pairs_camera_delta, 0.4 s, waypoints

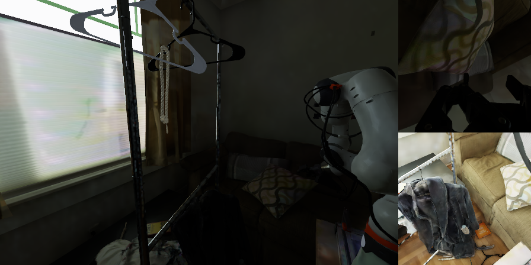R 686 270 1055, -23 38 89, -91 -41 -6, 63. Camera 824, 0 -98 -19

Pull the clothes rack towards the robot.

position x=-77 y=-48 z=-23 rotation rx=-15.2 ry=-15.2 rz=-27.0 grip=+1
